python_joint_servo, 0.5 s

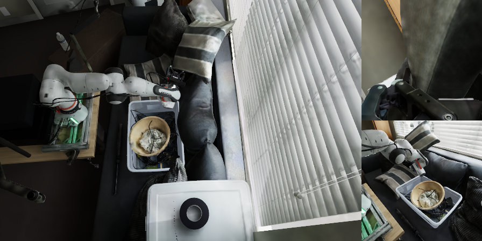R joints 2 90 18 -57 104 99 55, 699 391 322, 26 92 30, 88 -10 -47, 82. Camera 660 -790 1707, 2 45 -89, 100 -6 0
arm.servo_j([0.030, 1.577, 0.320, -0.995, 1.811, 1.725, 0.961])
arm.gripper.move(0.082)

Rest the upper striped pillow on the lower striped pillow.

arm.servo_j([-0.048, 1.353, 0.344, -1.396, 1.831, 1.625, 0.790])
arm.gripper.move(0.044)
